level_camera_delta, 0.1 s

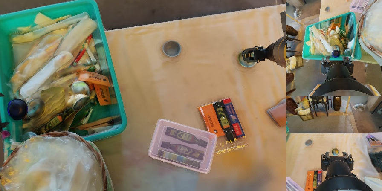R 313 884 486, -8 88 47, 98 0 18, 72. L -353 864 312, 16 92 35, 22 31 -93, 69. Camera 975, 0 93 38, 100 0 0

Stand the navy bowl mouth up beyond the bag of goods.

R500500499500500500501 L500500500500500500499
